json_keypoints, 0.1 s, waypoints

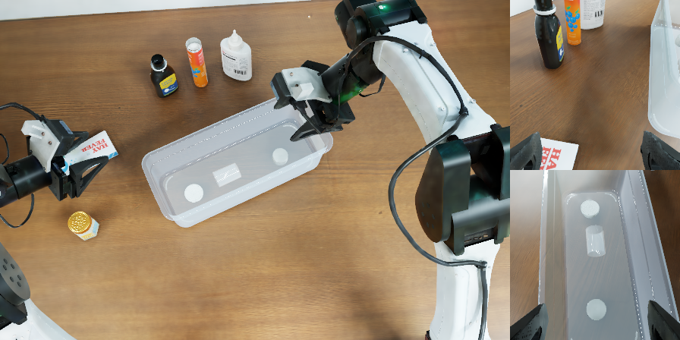R 396 -43 160, -18 68 -71, 95 31 6, 61. L 394 297 98, 54 -74 -40, -79 -61 5, 63. Camera 25 28 894, 37 -1 -93, -6 -100 -1
{"right": {"points": [417.6, -125.0, 245.4, 357.5, -55.8, 158.0, 434.6, -30.7, 162.6]}, "left": {"points": [329.0, 384.9, 146.8, 361.8, 271.3, 100.7, 427.1, 322.1, 96.2]}}

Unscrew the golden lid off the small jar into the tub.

{"right": {"points": [405.2, -120.4, 224.1, 338.6, -23.6, 176.6, 417.0, -1.3, 182.5]}, "left": {"points": [220.7, 415.3, 152.5, 263.7, 313.0, 90.7, 324.3, 370.2, 94.5]}}
